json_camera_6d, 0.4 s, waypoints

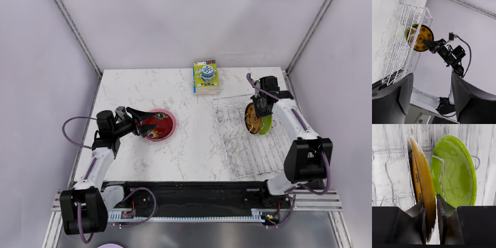R 336 -41 957, 8 4 100, 98 -16 -8, 10. L -139 -17 867, 74 -43 52, -1 -78 -62, 56. Camera 955, -3 -49 -87
{"right": {"position": [0.336, -0.041, 0.957], "rotation": [-0.160, -0.986, 0.051, 0.983, -0.164, -0.077], "gripper": 0.010}, "left": {"position": [-0.139, -0.017, 0.867], "rotation": [-0.677, -0.451, 0.581, -0.013, -0.782, -0.623], "gripper": 0.056}}

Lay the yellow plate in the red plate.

{"right": {"position": [0.335, -0.049, 0.947], "rotation": [-0.156, -0.987, 0.033, 0.984, -0.158, -0.080], "gripper": 0.000}, "left": {"position": [-0.138, -0.021, 0.865], "rotation": [-0.676, -0.457, 0.578, -0.013, -0.776, -0.630], "gripper": 0.055}}
